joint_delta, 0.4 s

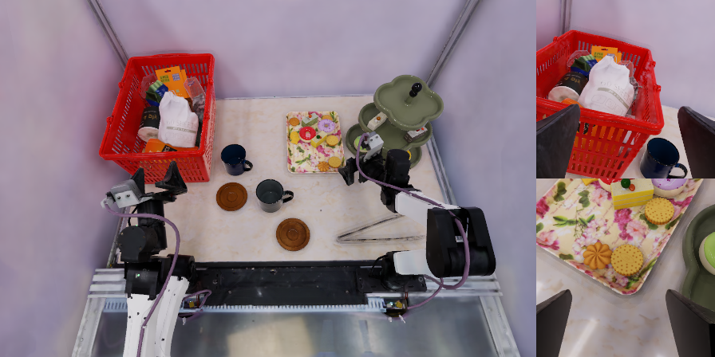R joints 1 77 26 28 -27 -10, 357 -221 108, 80 49 -36, 51 -86 -3, 83. L joints -5 5 27 -3 -14 -10, 206 323 345, 94 15 31, 7 -97 25, 86. Camera -170 27 954, 49 3 -87, 0 -100 -4

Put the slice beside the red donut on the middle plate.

R610769773475648542501
